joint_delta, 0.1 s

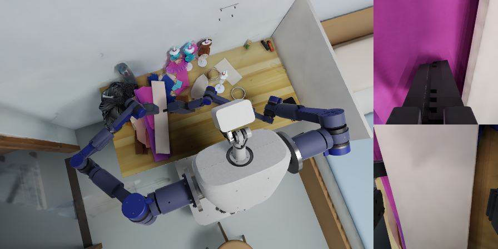R joints -32 97 42 -75 38 50 57, 428 175 61, 22 74 -63, -17 -61 -78, 57. L joints -11 54 -3 -96 -77 71 -44, 454 281 53, -3 -21 -98, -26 -94 21, 0. Camera 96 179 1359, 16 -6 -98, -35 -94 0

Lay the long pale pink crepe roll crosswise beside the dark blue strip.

R498500499505501495496499
